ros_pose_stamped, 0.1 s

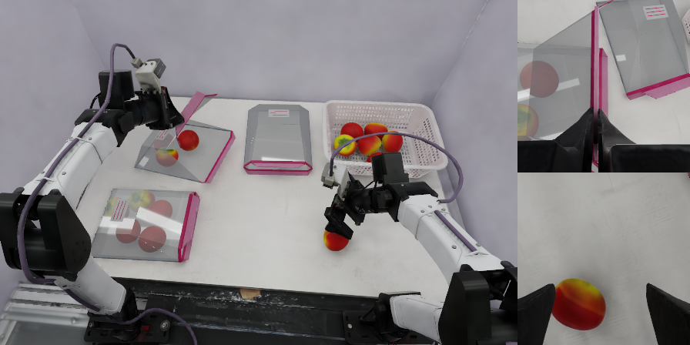R 254 -198 105, 31 65 -69, 91 -40 3, 87. L 465 202 242, 74 -45 -50, -34 -89 31, 3. Camera -129 -27 838, 57 3 -82, 1 -100 -3
right_pose: {position: {x: 0.2543, y: -0.1984, z: 0.1053}, orientation: {x: -0.768, y: -0.507, z: -0.336, w: 0.202}}
right_gripper: {position: 0.0869}
left_pose: {position: {x: 0.4653, y: 0.2021, z: 0.2417}, orientation: {x: 0.862, y: -0.080, z: 0.450, w: 0.221}}
left_gripper: {position: 0.0033}

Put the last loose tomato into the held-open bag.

right_pose: {position: {x: 0.2221, y: -0.2183, z: 0.1046}, orientation: {x: -0.759, y: -0.522, z: -0.319, w: 0.223}}
right_gripper: {position: 0.0873}
left_pose: {position: {x: 0.4652, y: 0.2020, z: 0.2415}, orientation: {x: 0.862, y: -0.081, z: 0.449, w: 0.221}}
left_gripper: {position: 0.0000}
